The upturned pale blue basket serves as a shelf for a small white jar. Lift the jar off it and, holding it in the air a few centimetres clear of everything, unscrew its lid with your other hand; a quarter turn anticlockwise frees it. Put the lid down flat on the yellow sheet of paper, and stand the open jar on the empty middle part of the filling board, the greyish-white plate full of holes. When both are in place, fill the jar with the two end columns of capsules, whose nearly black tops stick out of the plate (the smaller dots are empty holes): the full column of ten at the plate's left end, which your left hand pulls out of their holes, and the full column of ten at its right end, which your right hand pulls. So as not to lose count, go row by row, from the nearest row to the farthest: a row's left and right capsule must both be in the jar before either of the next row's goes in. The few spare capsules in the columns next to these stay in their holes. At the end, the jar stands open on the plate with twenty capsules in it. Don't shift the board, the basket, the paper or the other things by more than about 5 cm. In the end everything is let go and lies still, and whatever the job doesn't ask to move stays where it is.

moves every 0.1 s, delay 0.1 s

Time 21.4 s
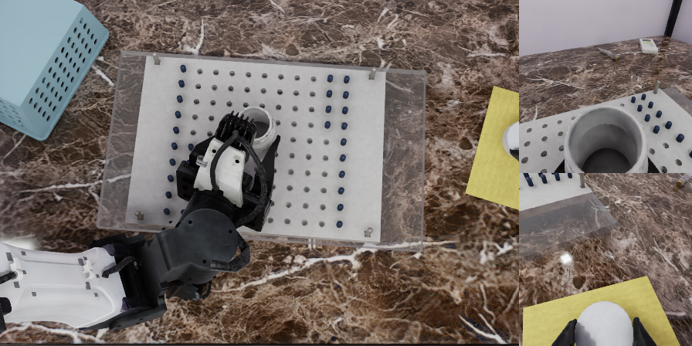C574 R576709320437557552559493580043 L497697320541523588591498458047

R500504499498500500490 L503502501
R499509497497500501490 L506503502499502501490
R499515495494500501490 L505509504499501502490
R499521493491500502490 L503515504498501504490
R499520492491500501490 L501520502498501505490
R499517493493500501490 L500520501498502506490
R499510496496500501490 L500515501498502504490
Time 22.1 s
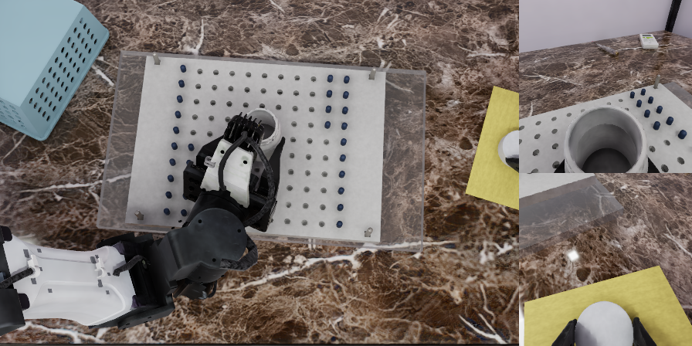C574 R576713318436560548559500580043 L499701320541525588591500458047

R499507496 L500509501499501503490
R499505497 L500504501
R499504497 L500504502
R499504497498500500523 L499505501
R499504497498500500523 L499505501
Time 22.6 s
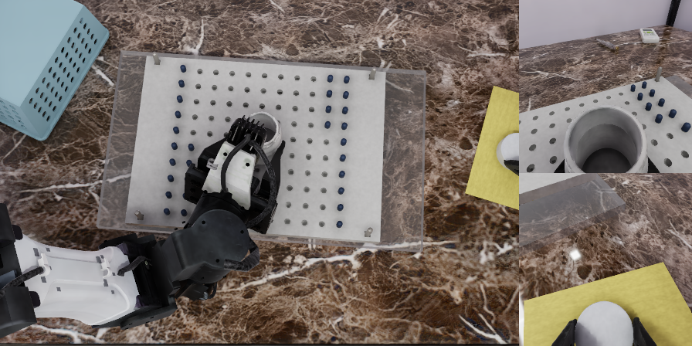C574 R576714318436560547559501580045 L499703320541526587591500457047

R499504497498500500520 L499504501
R499504497 L499504501
R500502498 L499504501
L499504501
L499504501
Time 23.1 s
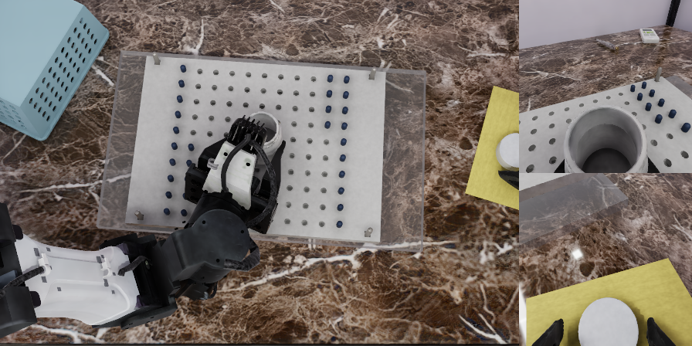C574 R576716317435561546560503580065 L499703320541526587590500457047

L499504501499501502518
R500500499 L499504500499501502518
R500489501505500499500 L498504500499501502516
R501478503510500498500 L499500499
R503452510522500495500 L499486500501500497500
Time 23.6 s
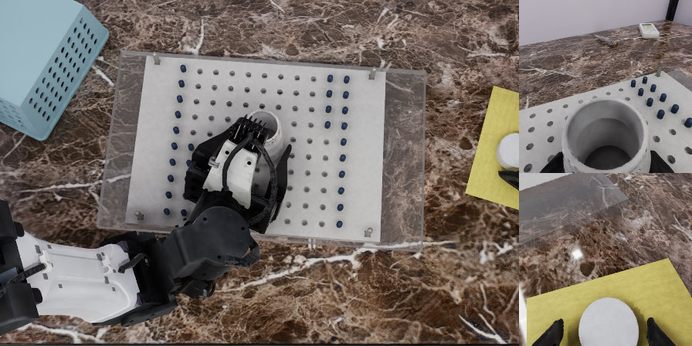C574 R576715317436560547560502580065 L499705321542528587590502456063

R504431517531500493500 L499474500502499494500
R512435515527507491500 L500453500504499489500
R519450511518514489500 L500432501506499484500
R520474505500528492500 L493447496500500493500
R519489501487540495500 L484474491493500504500
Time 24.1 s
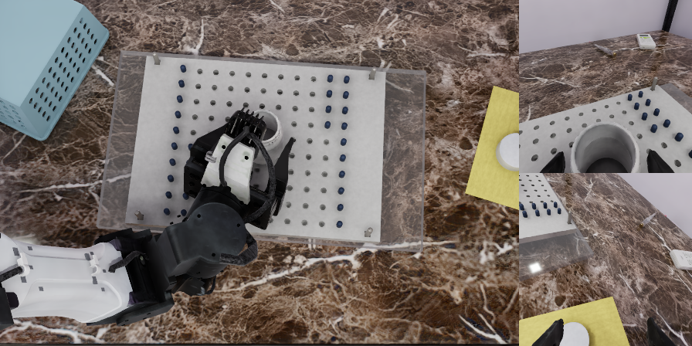C574 R579691322446546570564469570065 L500693321544522587590496456063

R491491494479540502476 L469503479480501515500
R470488490476539507476 L457521468469501520500
R450485484474535510461 L450515458462501517500
R442485479472534511476 L448505453459500512500
R440489475471534511485 L453496454458499508474
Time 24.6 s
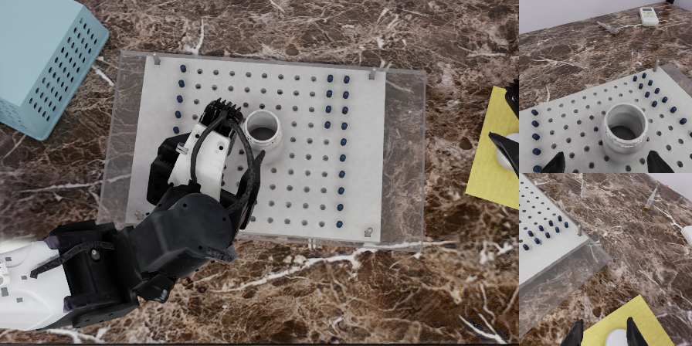C574 R560687315457561566578488561026 L489691313540549577589499454063

R438492472470534511500 L458493456459498505474
R442494471472533510500 L464496465464497504460
R444492471475531510500 L468499471469497503475
R455492477480528508500 L474501478476497503483
R464495480484524506500 L479500483481498502500
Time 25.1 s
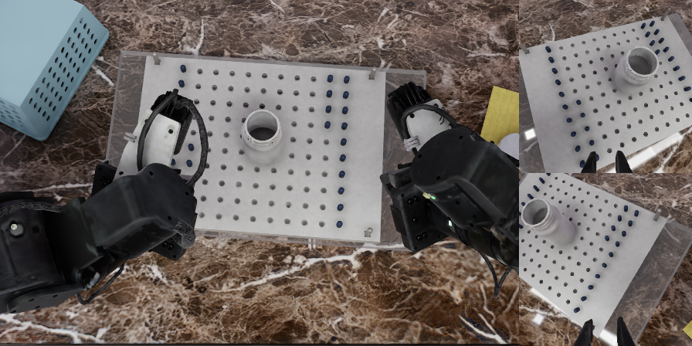C574 R528687300464582545591520537019 L476688302535580549590486460014

R476501487488520502500 L486504489486498503500
R481505491492517500500 L491509494490497503500
R488517496495512494500 L495520497492497507500
R494528498496508490500 L497533498492498510500
R499530501498505488500 L498535498493498511500
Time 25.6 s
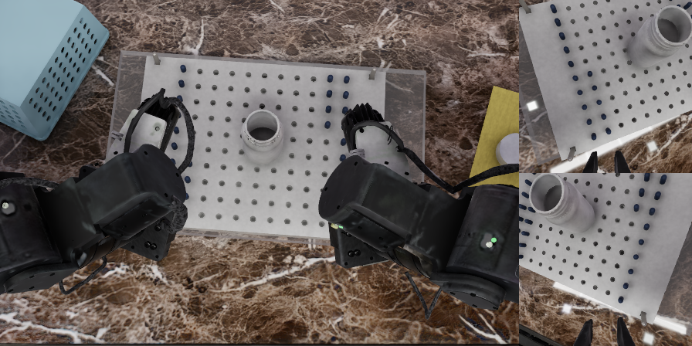C574 R519692294470588536595524520019 L472693300528588539592487462014

R502528503500504488500 L498529498494498509500
R501516504502503491500 L498516499497498505500
R499508505503502494500 L500508500498498503500
R499500506504501496500 L500503501
R498497507505501497500
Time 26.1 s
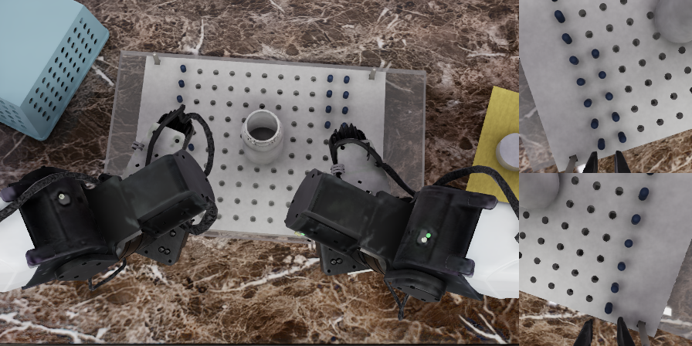C574 R521705293483594530598512516019 L471704299517593533593496463014

R498494507505501498500
R498493507505501498500 L500498501
R498492507506501498500 L500498501
R498492507506501498500 L500498501
R498492507506501498500 L500498501
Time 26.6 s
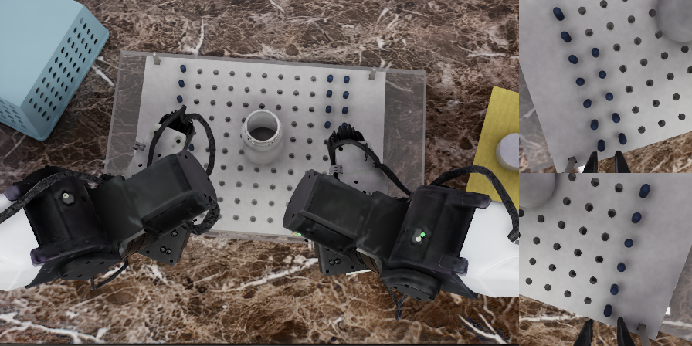C574 R520706293484594530598512516019 L471704299517593533593496464014

R498492507506501498500 L500498501
R499493506505501499500
R501495505504501499500
R503498503
R502499502
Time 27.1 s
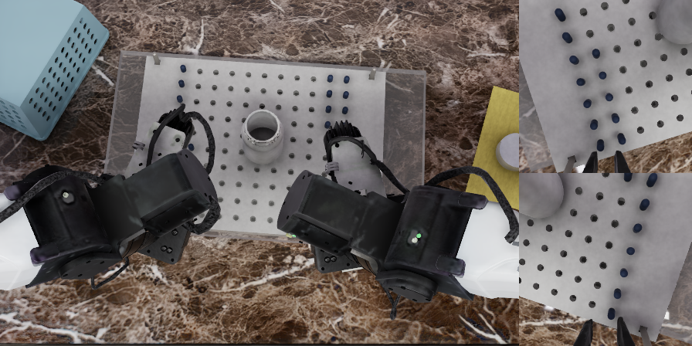C574 R520704294485593534598510516019 L471704299517593533593495465014

hold
hold
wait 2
R499500499 L499506500500500502500
R499501498 L498513500499500504500
R499501498 L496518500498500505500
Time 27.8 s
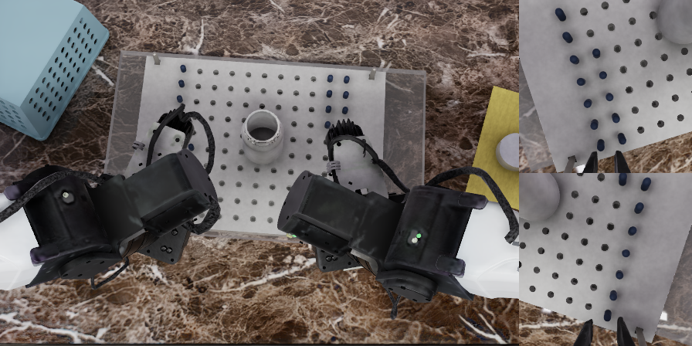C574 R520704295486593535598509516019 L471704299517593533593496465014

R499501497 L495522500497500506500
R499501498 L496516500498500505500
R500501498 L497511500499500503500
L499507500
L500504500
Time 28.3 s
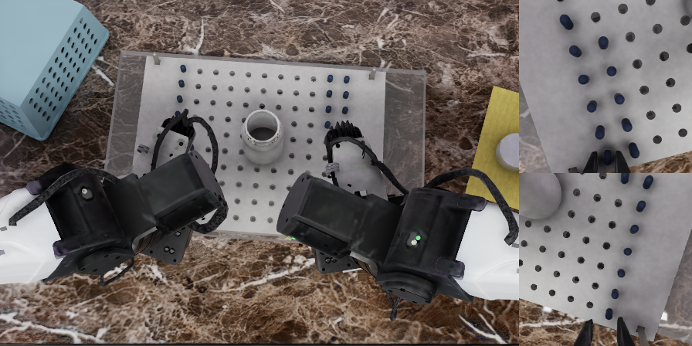C574 R520704294486593535598509516019 L470709299511595530594500465014

L499504500
L499504500
L499504500500501501492
L499504500500501501492
L500491500502501497500
L501479500504501493500
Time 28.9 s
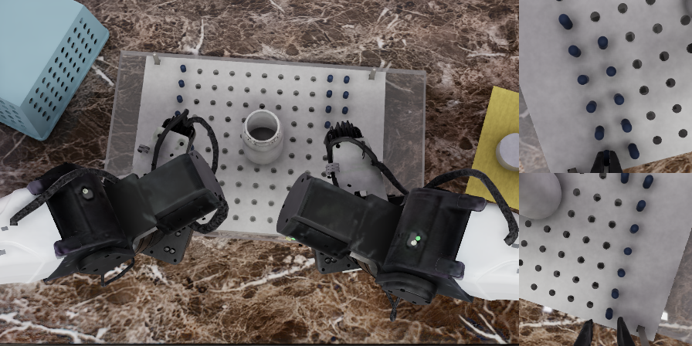C574 R520704294486593535598509516019 L470709299511595530594500465005

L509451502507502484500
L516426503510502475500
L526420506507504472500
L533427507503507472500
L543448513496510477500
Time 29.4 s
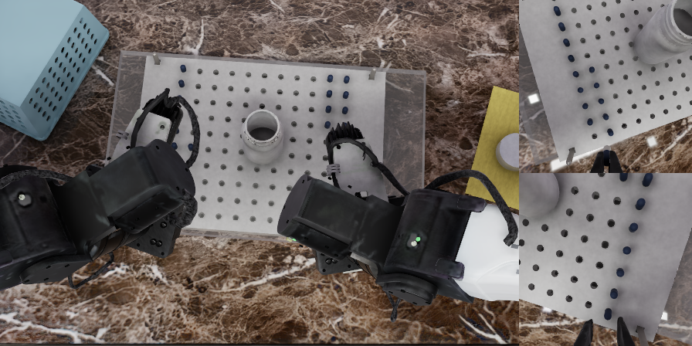C574 R520704294486593535598509516019 L475688301533586538591481464003

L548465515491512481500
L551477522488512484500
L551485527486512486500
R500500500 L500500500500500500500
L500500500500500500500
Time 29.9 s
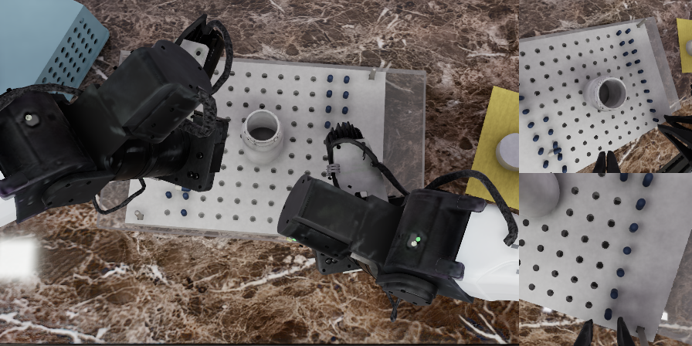C574 R520704294486593535598509516019 L490682314548583528585463464003

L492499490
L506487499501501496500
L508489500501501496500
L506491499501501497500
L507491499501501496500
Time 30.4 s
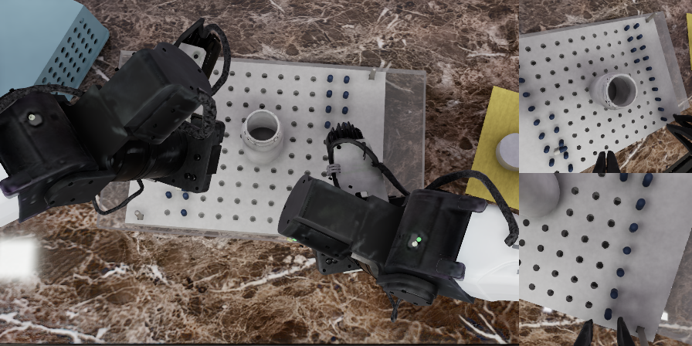C574 R520704294485593535598510516019 L486683311544585528587467463003

L503494493499508500500
L499498486498516504500
L493502484498526510506
L486509483498534514506
L481514485499539518510
L477517486499542519508
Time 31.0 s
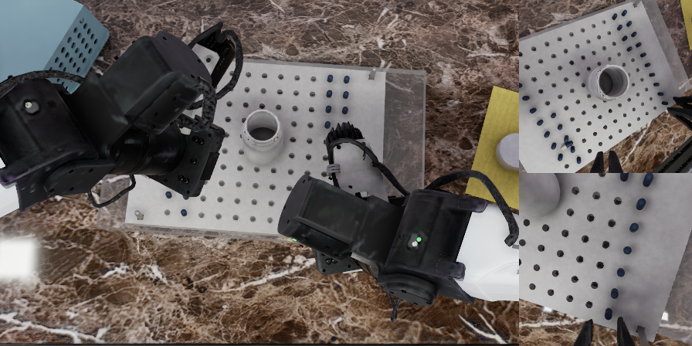C574 R520704294485593535598510516019 L485682309543588521580473447007

L477517485499544520505
L477516485499545519500
L476515486499545519500
L476515486498545519500
L477515487498544518500
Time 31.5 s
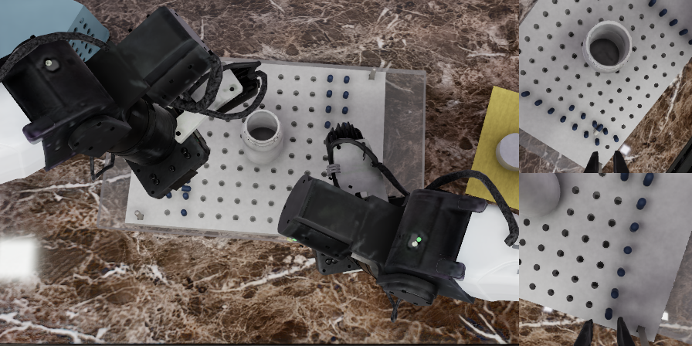C574 R520704294485593534598510516019 L478688308527596505547492412013

L477515488499543518500
L479517489500540516500
L482517491501537515500
L488520492500531511500
L492523491500526509500
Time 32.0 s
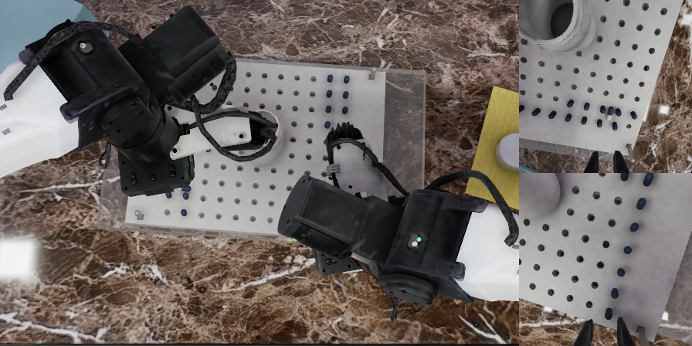C574 R520704294485593534598510516019 L474694308511599500507499400013

L493523491499518507500
L493524489497513506500
L493523487496508505500
L493520487496506505500
L494514488496504504500
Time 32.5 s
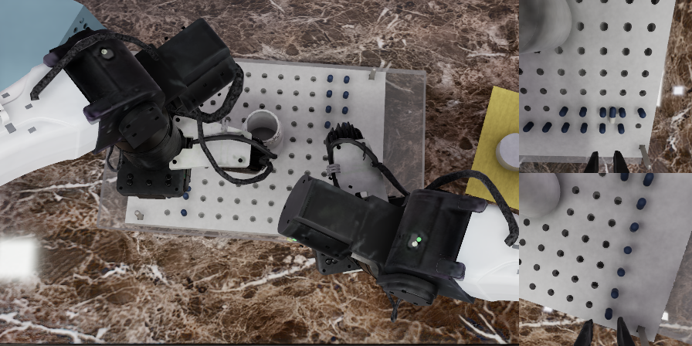C574 R520704294485593534598510516019 L473699308507600499495500400013

L495510489496504503500
L495509489496503503500
L495509488496503503500
L495508488496503503500
L495509488496503503500
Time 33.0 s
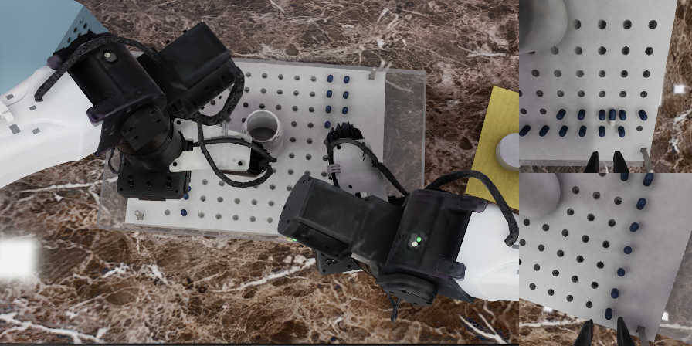C574 R520704294485593534598510516019 L473700308506600500493500400013

L495507489496503503500
L497505492497502502500
L498502495
L498500496
L498500496
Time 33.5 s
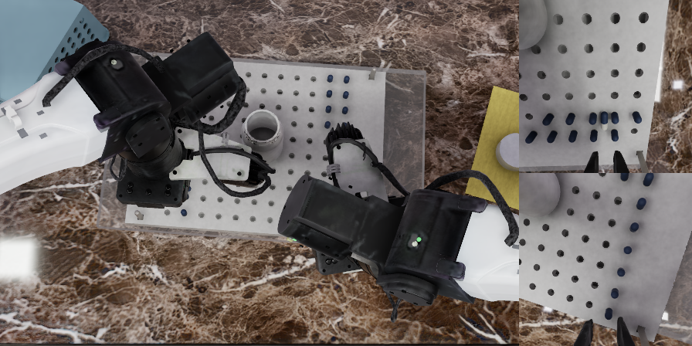C574 R520704294485593534598510516019 L472702306504600498491498400013

L499500497
L499499498
hold
hold
hold
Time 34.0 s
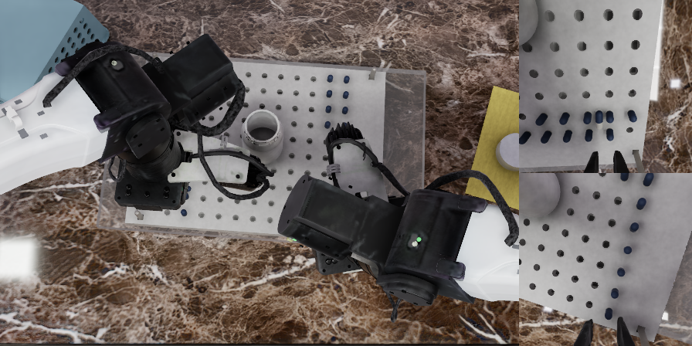C574 R520704294485593534598510516019 L471702305503600496491496400013

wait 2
L499504502502499499500
L498508502504499499500
L496510501504499500500
L497506502505499499500
L502501506507499497500
L504499508507499496500
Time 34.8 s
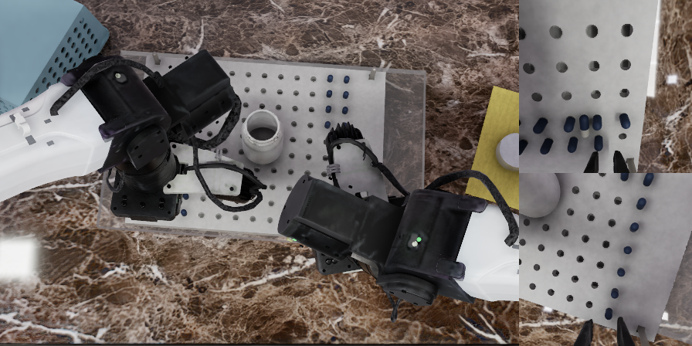C574 R520704294485593534598510516019 L469707303500600494490494401013

L505499509507499496500
L506499508506499496500
L506499507506499496500
L505499506505499497500
L504499505504499498500
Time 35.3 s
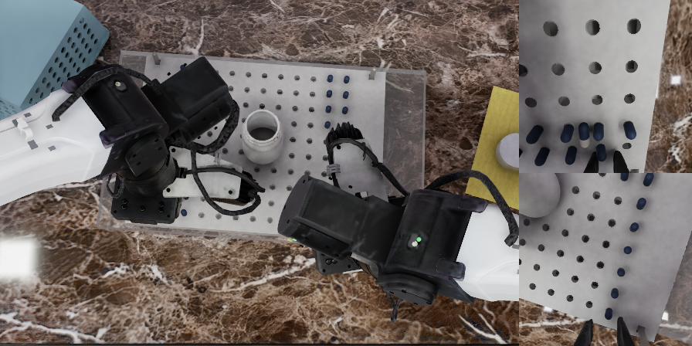C574 R520704294485593534598510516019 L468710303501600496490497401013

L504498504504499498500
L503498504503499498500
L503498504503499498500
L503498504503499498500
L504498504503499498500
L504498505503499498500
L503498504503499498500
L502498504503499498500
L502498503502499498500
L502498503
L502498503
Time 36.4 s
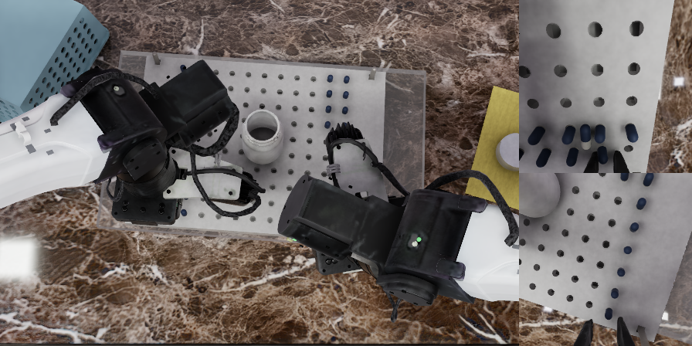C574 R520704294485593534598510516019 L469710304502600499491499400013

L500498501
L498498500
L498498500
L498499500
L498499500
L498499500
L499499499
L499499499
hold
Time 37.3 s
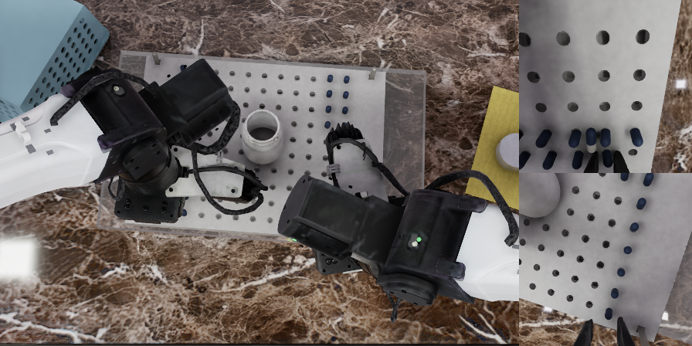C574 R520704294485593534598510516019 L470710304503600499491500400013

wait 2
L501499501
L501499501
L501499501
L501499501
L501499501
L501498501501500500507
L502498501501500500507
L502498502501500500505
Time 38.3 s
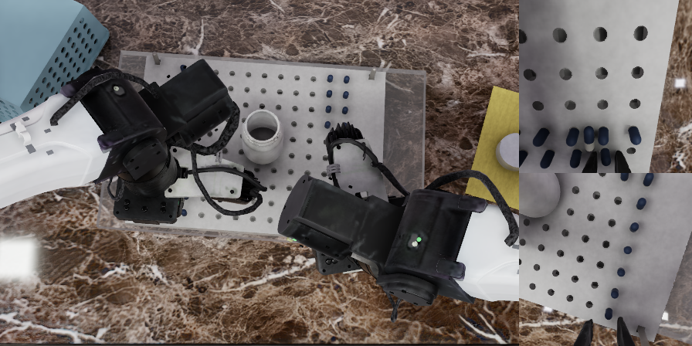C574 R520704294485593534598510516019 L469710304503600499491499400017

L502498502
L503499501
L504500501
L506501500
L508502499
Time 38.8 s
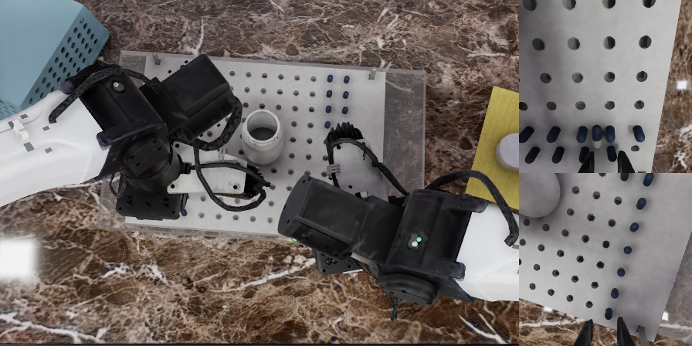C574 R520704294485593534598510516019 L471707305505600501491501400019

L509505497
L509508496
L507512495497499503500
L506514495497499504500
L504514495497499504500
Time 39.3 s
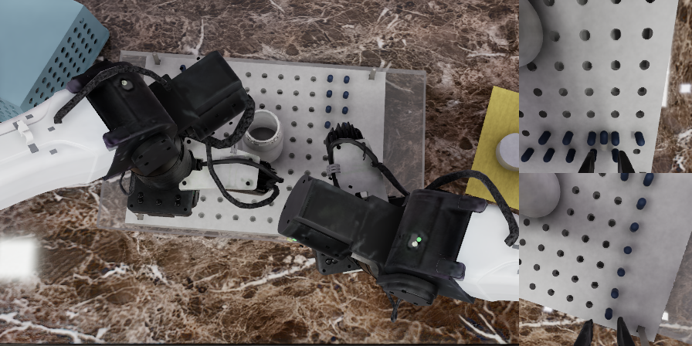C574 R520704294485593534598510516019 L475706305506600502491503400019

L503513495497500503500
L501513495497500503500
L500513496498500503500
L498511495497500504500
L497509494497500504500
L497504495497500504500
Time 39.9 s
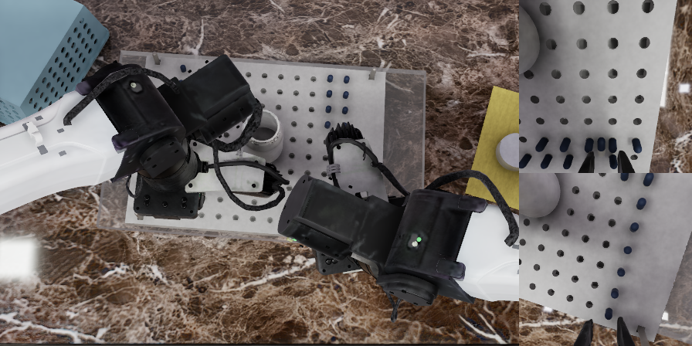C574 R520704294485593534598510516019 L475706305505600502491502400019

L497499496497500504500
L500497497498500503500
L501497498
L501501498498500502500
L501503498
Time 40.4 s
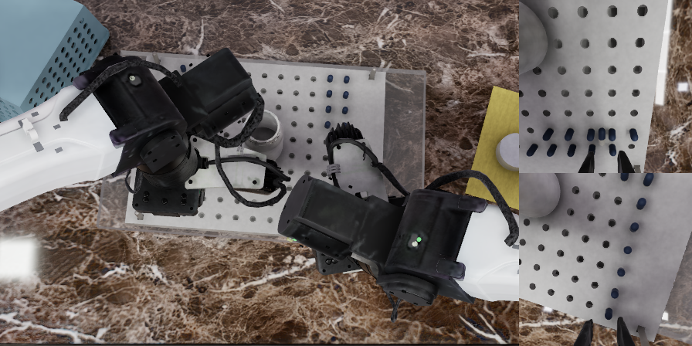C574 R520704294485593534598510516019 L476702305505600501491502400019

L503506500
L506506501
L509508502
L509512502498500503500
L506516499497500504500
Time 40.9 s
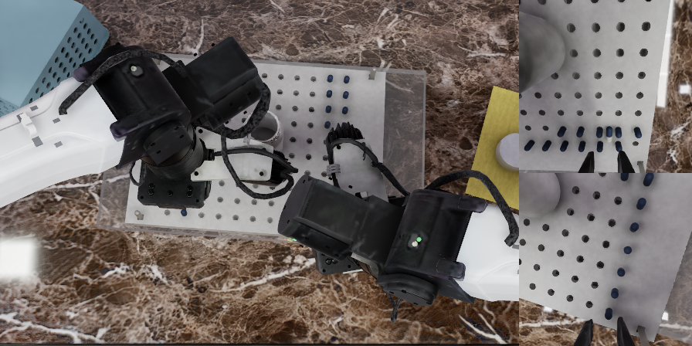C574 R520704294485593534598510516019 L479700307506600502491503400019

L504517498497500504500
L502515497497500504500
L501514497497500503500
L501513497498500503500
L501513497498500503500
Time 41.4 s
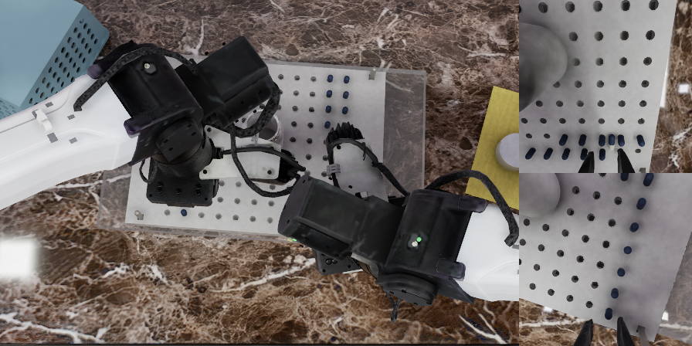C574 R520704294485593534598510516019 L480701307505600502491502400019

L500513497498500503500
L500513497498500503500
L500511498498500503500
L500508499
L500503499
hold
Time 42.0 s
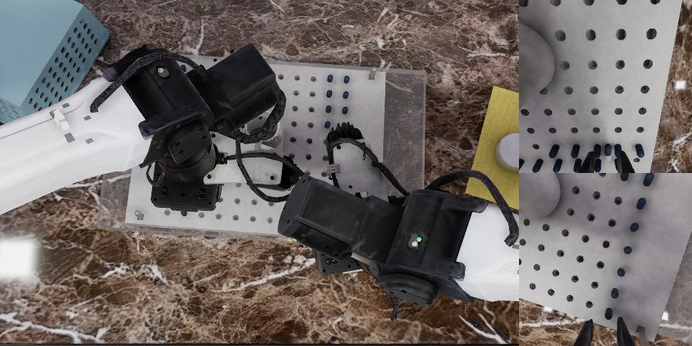C574 R520704294485593534598510516019 L480704306502600500491500400019

L501498500
L500498500
L500498501
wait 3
L494501498
L489503496501501500500
L481503495
L476500494
L478494498502501499500
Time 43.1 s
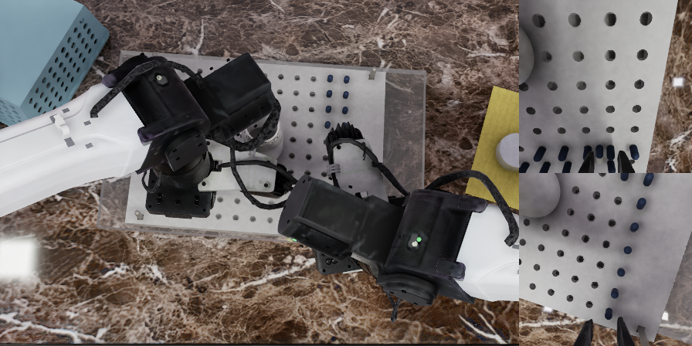C574 R520704294485593534598510516019 L476707303500600498491498400019

L481491501503501498500
L485494505503500498500
L487498505
L491504504501500500500
L493508502500501501500
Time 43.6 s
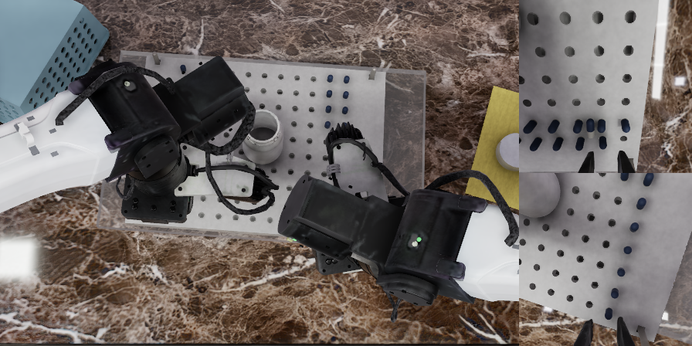C574 R520704294485593534598510516019 L472704303501600500491500400019

L493512501499501502500
L492515500498501504500
L492516500497501504500
L492517500497501504500
L493515500497501503500
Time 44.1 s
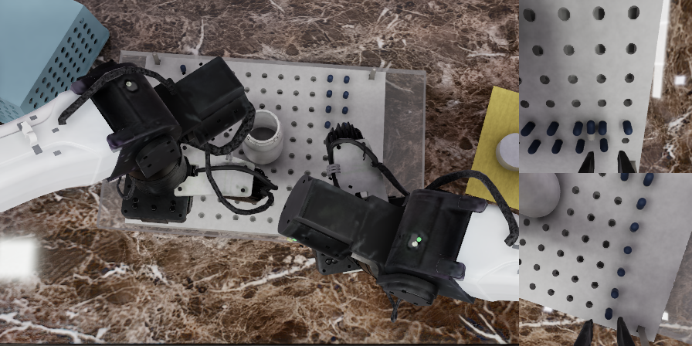C574 R520704294485593534598510516019 L472706303500600500491499400019

L493511500498500502500
L493509501
L493509501
L493509501
L494509500
L496507500
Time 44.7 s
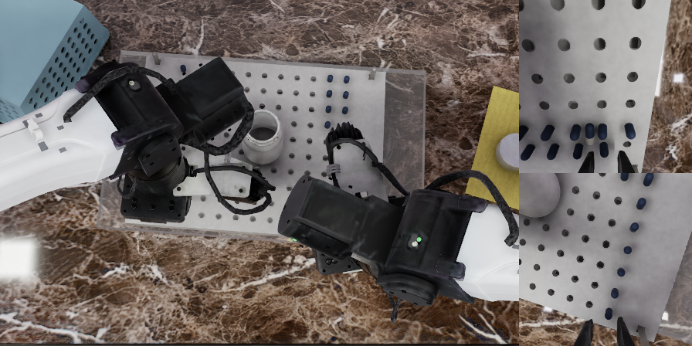C574 R520704294485593534598510516019 L470708304498600498491498400019

L499504500
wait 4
L500500500
L501501500
L504501500501500499500
L506501500
L508501500502500498500
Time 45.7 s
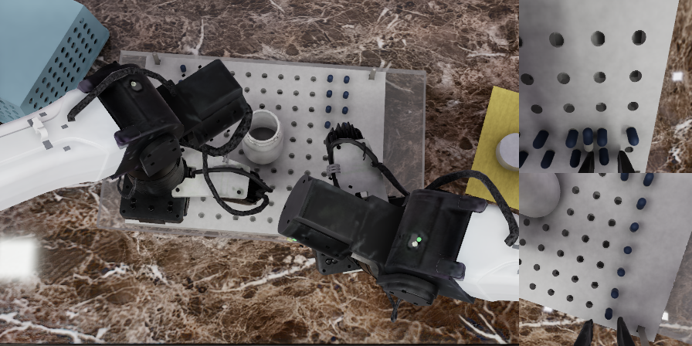C574 R520704294485593534598510516019 L470709304498600498491498400019

L510501499
L511500498502500497500
L512500498502500497500
L512499498502500497500
L513499497502500497500
